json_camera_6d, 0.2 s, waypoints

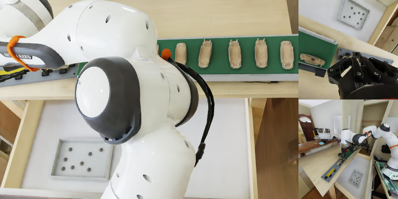R -310 -93 1015, 13 49 86, -95 31 -3, 14. Camera 848, -17 -49 -85
{"arm": {"position": [-0.310, -0.093, 1.015], "rotation": [0.277, 0.819, -0.503, -0.952, 0.305, -0.027], "gripper": 0.014}}

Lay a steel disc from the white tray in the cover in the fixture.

{"arm": {"position": [-0.320, -0.136, 1.053], "rotation": [0.029, 0.863, -0.505, -0.984, 0.112, 0.136], "gripper": 0.003}}
